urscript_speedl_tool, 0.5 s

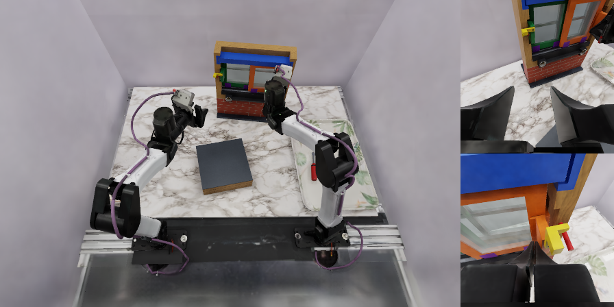R 195 721 725, 27 12 95, 96 0 -28, 0. L -116 695 598, 48 3 88, 88 0 -48, 60. Camera 949, 0 87 50, 100 0 0

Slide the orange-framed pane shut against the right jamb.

speedl(in_tool([-0.002, 0.001, 0.001, 0.00, 0.00, 0.00]), a=5) # right
rq_move(255) # right
speedl(in_tool([0.000, 0.000, 0.000, 0.00, 0.00, 0.00]), a=5) # left
rq_move(71) # left
